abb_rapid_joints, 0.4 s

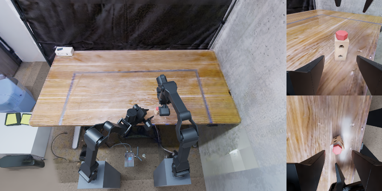R joints 11 108 95 -71 0 100, 372 -175 126, 10 2 -99, -99 -3 -10, 46. L joints -40 117 46 51 17 6, 350 -105 53, 50 -80 -33, -84 -54 1, 54. Camera -82 -25 980, 53 -4 -85, -4 -100 2
T_ROB_R: MoveAbsJ [11.2,108.1,94.6,-70.5,0.2,99.8], vmax, fine, tool0;
T_ROB_R: g_MoveTo 46.4;
T_ROB_L: MoveAbsJ [-39.8,117.3,46.2,50.9,17.0,5.8], vmax, fine, tool0;
T_ROB_L: g_MoveTo 54.3;

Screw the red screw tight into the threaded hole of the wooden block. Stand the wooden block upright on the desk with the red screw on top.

T_ROB_R: MoveAbsJ [10.0,104.8,92.6,-69.3,0.1,99.7], vmax, fine, tool0;
T_ROB_L: g_MoveTo 54.4;
